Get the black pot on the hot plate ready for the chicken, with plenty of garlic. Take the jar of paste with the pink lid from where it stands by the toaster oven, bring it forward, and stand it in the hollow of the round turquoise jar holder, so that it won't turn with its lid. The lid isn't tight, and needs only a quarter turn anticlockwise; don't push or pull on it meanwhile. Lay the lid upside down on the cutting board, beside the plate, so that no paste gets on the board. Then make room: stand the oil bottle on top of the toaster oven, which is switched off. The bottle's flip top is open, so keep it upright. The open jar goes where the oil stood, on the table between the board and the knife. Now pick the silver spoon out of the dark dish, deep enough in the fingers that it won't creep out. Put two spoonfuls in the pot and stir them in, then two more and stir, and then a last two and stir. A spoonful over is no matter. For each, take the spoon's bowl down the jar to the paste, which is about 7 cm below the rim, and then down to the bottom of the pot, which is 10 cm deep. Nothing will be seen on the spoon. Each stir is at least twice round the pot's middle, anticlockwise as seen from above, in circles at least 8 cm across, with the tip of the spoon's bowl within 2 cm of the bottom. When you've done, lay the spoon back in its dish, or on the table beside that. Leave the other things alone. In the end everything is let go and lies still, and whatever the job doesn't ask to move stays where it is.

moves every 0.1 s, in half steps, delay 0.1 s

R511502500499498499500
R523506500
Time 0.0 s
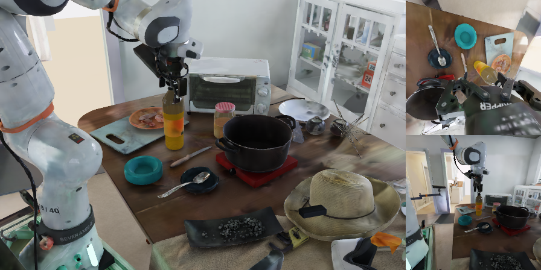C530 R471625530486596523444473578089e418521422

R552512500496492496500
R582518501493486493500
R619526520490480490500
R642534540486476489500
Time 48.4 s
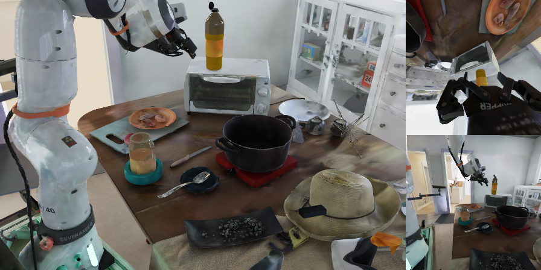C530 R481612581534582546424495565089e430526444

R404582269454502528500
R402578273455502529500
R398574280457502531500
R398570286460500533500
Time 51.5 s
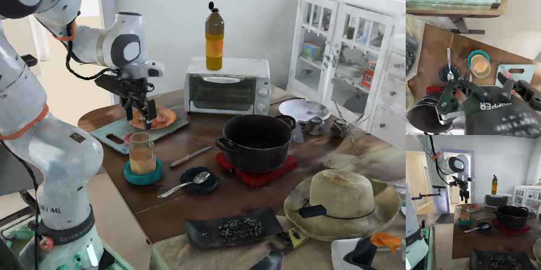C530 R448647510498600499427500568089e408521415

R505584515
R505568515
R505552515
R505534515
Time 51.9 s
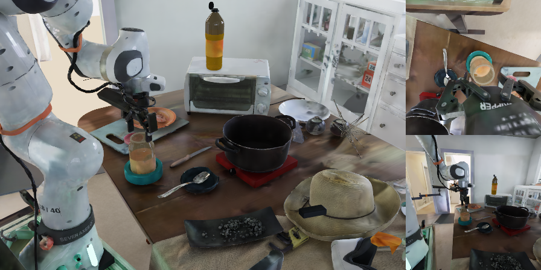C530 R448655510497600498427499568089e412521421

R505520515500500494500
R505512515501502493500
R505508515501502493500
R506508517501502493500
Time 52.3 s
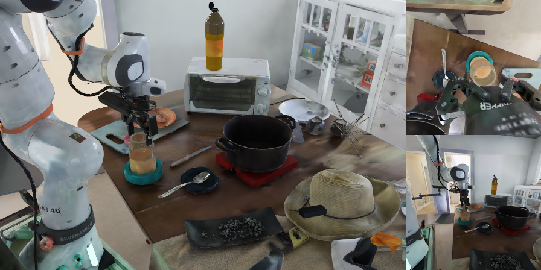C530 R448656510497600498427500568089e413521423

R505508515501502493500
R503508514
R504508510
R504504507
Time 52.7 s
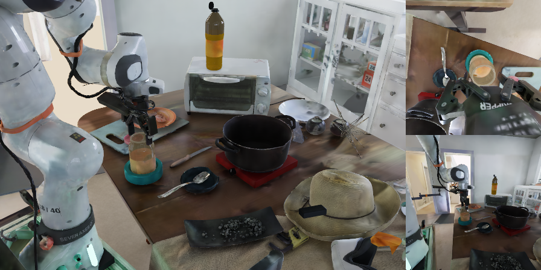C530 R448657511500600498427501569089e414521423

R506502503
R506498503
R506496503
R504496501
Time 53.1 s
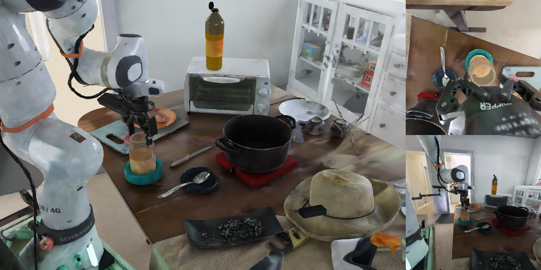C530 R448658512500600499428501569089e414521424

hold
hold
hold
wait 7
R499500496499498501460
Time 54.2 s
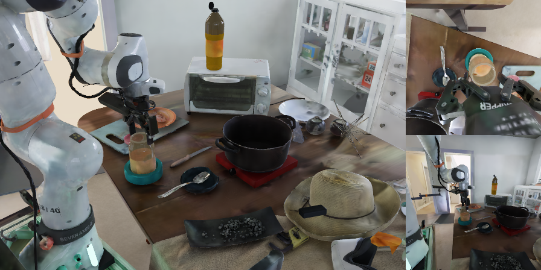C530 R449657512501600499428501569089e414521425

R499500496499498501460
R500500497499498501460
R500500500500498500460
R501500496500500500460
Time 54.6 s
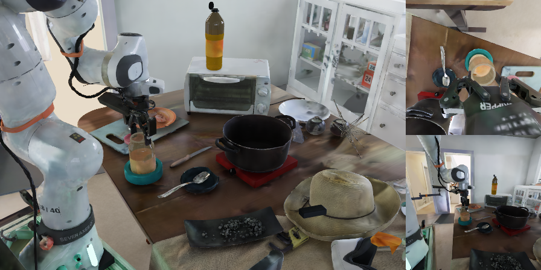C530 R448657512500600498427501569070e414521425

R501500496500500500460
R503494497500500500460
R503486497
R503466497
R503444497
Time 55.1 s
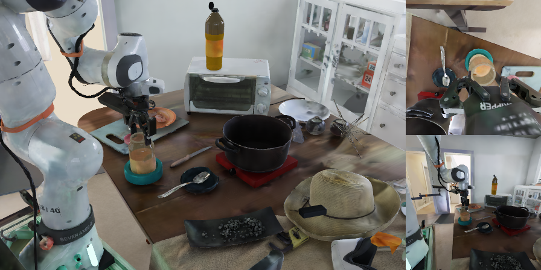C530 R448657512500600498427502568070e414521424

R510420515
R519400535
R540416580507500498490
R556440615507500498490
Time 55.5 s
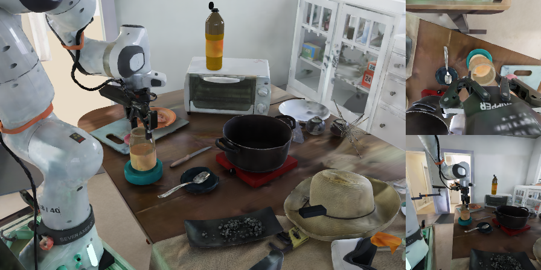C530 R451647516500600497427502568070e415521425

R571468640506500500490
R579492657
R582506665
R583512668
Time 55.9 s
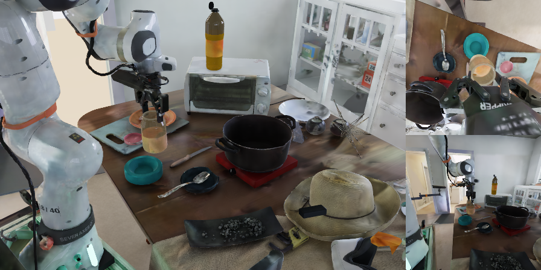C530 R460645532501600499426501567070e422523434

R572520658501506501490
R564526647
R546540614
R530550587
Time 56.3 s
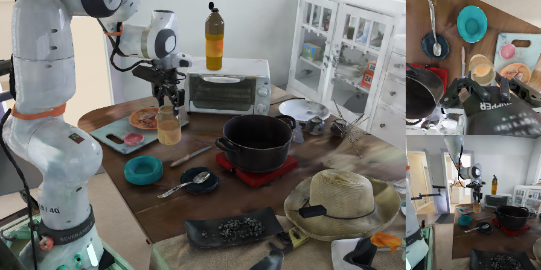C530 R471650550499600499426500567070e434528450

R517548558
R506542542
R502526535507504496490
R501514531508504494490
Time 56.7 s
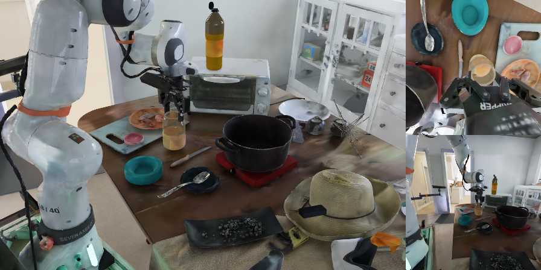C530 R473660554498600496426501567070e440533458

R499504530508504494490
R499498527508504494490
R498500526507504496490
R498502526507504496490
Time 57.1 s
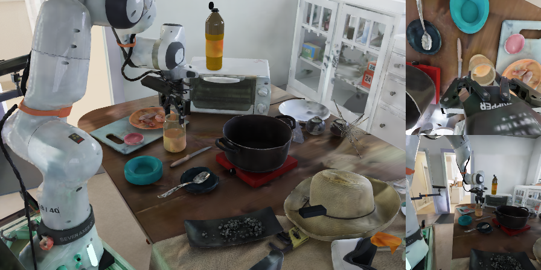C530 R473661555498600497426500567070e440534459

R496502524507504496490
R496502524507504496490
R496502524507504496490
R496502524507504496490
R496502524507504496490
R495500520504504496490
R495500514
R496500507
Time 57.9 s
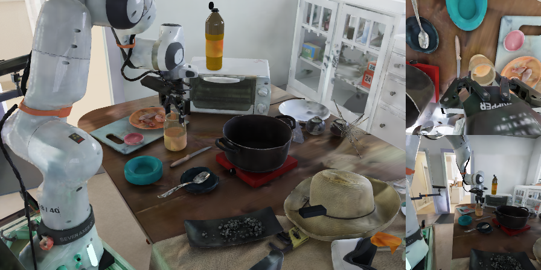C530 R473661557500600500427500569070e440535460

hold
hold
hold
hold
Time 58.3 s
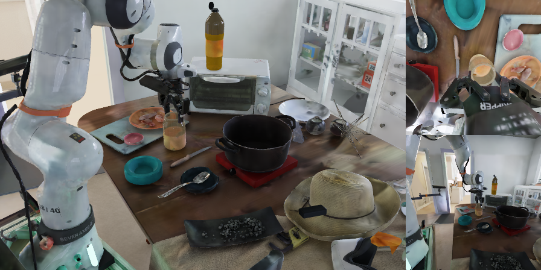C530 R472661558500600500427500569070e440535460

R501500499500500500519
R501500499500500500519
R501500499500500500519
R501500499500498500513
